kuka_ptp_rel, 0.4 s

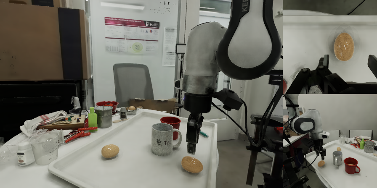R joints 9 28 -2 -153 9 182 0, 387 41 87, 0 1 -100, 3 100 1, 69. Camera 349 492 326, 42 -89 -18, -90 -43 1

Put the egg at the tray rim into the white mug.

PTP_REL {A1 -0.01, A2 5.46, A3 0.07, A4 2.00, A5 -1.05, A6 3.34, A7 0.14}
GRIP(69.1)
